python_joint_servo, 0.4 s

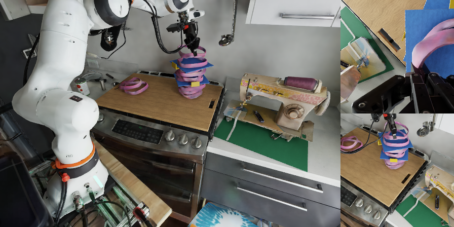R joints 23 32 -19 -70 -6 104 29, 731 53 341, 8 -27 -96, 38 90 -22, 7. Camera -78 -518 646, 59 56 -59, 68 -73 -2
arm.servo_j([0.394, 0.567, -0.335, -1.217, -0.097, 1.821, 0.503])
arm.gripper.move(0.007)

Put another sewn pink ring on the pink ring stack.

arm.servo_j([0.397, 0.568, -0.336, -1.223, -0.104, 1.835, 0.504])
arm.gripper.move(0.000)
